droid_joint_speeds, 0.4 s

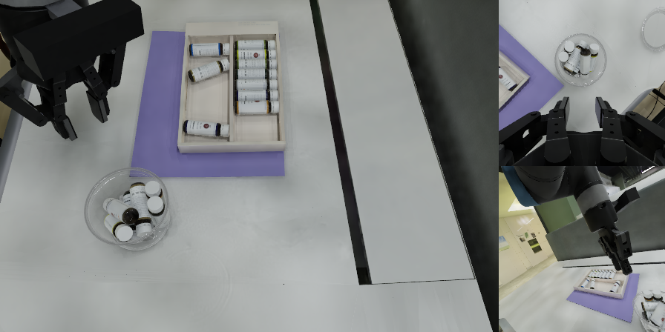R joints -213 -79 115 -124 -101 14, 461 -194 214, -12 -14 -98, -71 -67 19, 33. Camera 636 -449 566, 3 45 -89, 100 -6 0

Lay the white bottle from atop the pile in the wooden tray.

[-0.08, 0.41, -0.06, -0.36, -0.06, -0.06, 0.61]
